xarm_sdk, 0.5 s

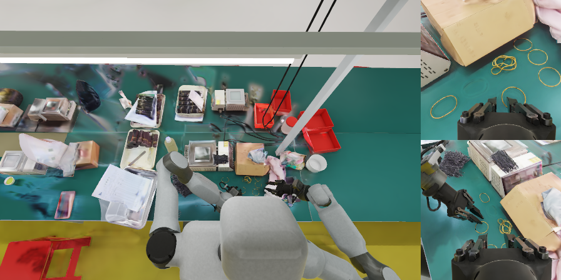R 308 -258 170, 29 58 -76, 89 -46 -1, 32. L 328 -125 12, 47 -38 -80, -64 -77 -1, 20. Camera 29 58 1330, 44 0 -90, 1 -100 0
right.set_servo_cartesian([307.6, -258.4, 170.0, -179.4, -40.3, 61.9])
right.set_gripper_position(301)
left.set_servo_cartesian([328.5, -125.1, 11.5, -179.5, -36.8, -39.9])
left.set_gripper_position(194)

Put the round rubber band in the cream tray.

right.set_servo_cartesian([307.6, -258.6, 169.8, -179.4, -40.3, 61.9])
right.set_gripper_position(303)
left.set_servo_cartesian([328.5, -126.6, 7.5, -179.6, -37.1, -40.3])
left.set_gripper_position(85)
